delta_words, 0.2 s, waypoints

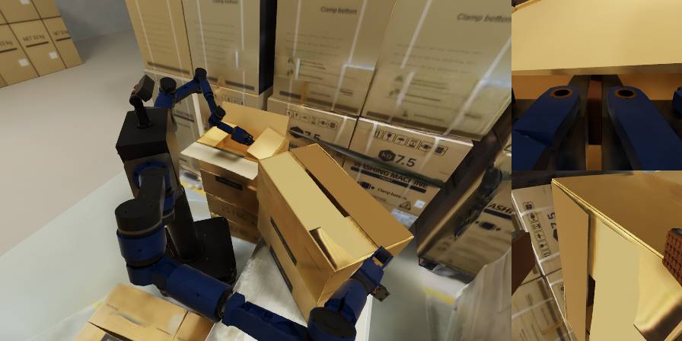R 293 566 285, 58 58 57, -52 80 -30, 74. L 5 893 1282, 79 60 14, -21 48 -85, 0. Camera 1150, 0 66 75, 100 0 0

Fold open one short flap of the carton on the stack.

R right 2 down 2 away 5 tipaway 0 open 1 L right 15 up 39 near 8 ccw 1 tipright 3
